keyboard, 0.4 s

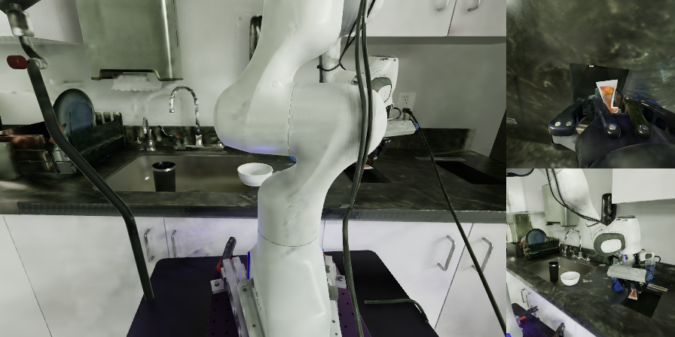R 388 300 833, 9 98 20, -99 10 -3, 33. Camera 359, 0 36 93, 100 0 0

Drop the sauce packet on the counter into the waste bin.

> d8 f3 w8 x33
